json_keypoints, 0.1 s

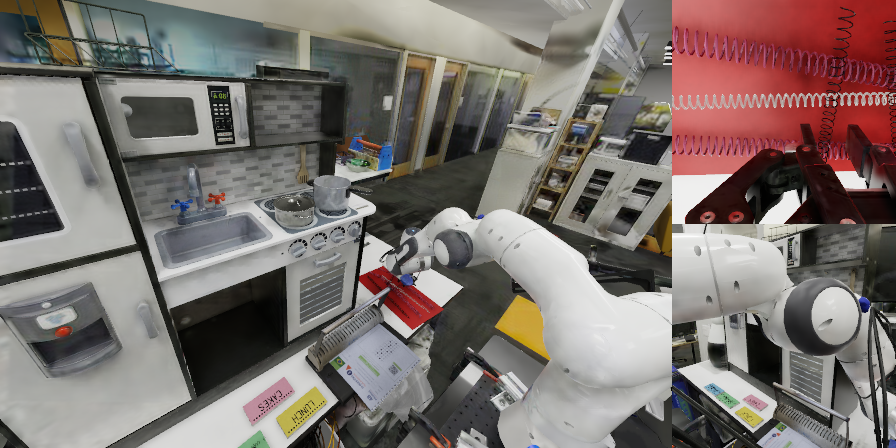R 630 -412 43, 12 -21 -97, 99 0 12, 30. Camera 79 524 907, 66 -58 -48, -63 -77 6
{"arm": {"points": [615.1, -386.7, 159.6, 604.9, -411.8, 40.1, 654.2, -411.7, 46.2]}}

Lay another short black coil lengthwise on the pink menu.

{"arm": {"points": [618.1, -389.4, 151.5, 608.4, -414.8, 32.0, 658.0, -415.0, 38.5]}}
